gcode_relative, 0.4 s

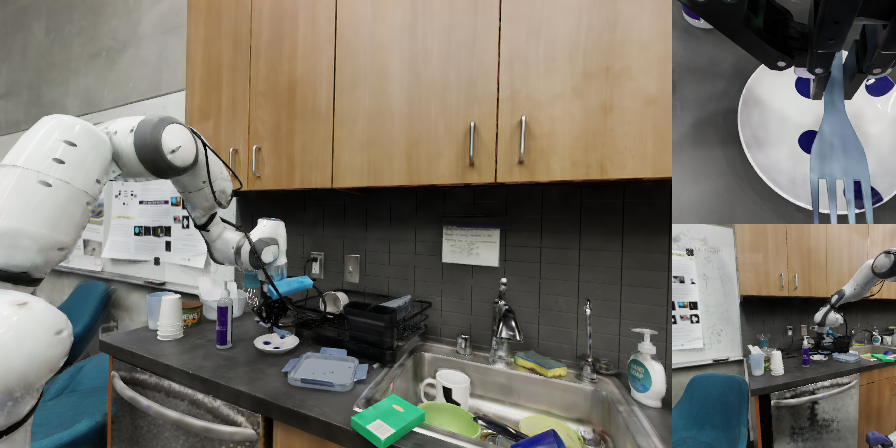R 670 41 66, 17 7 -98, 91 -38 13, 16. Camera -170 -539 400, 91 41 -1, 41 -91 2

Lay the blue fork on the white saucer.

G91 G1 X0.3 Y-0.6 Z0.0 A-0.1 B0.1 C0.1 S0.0
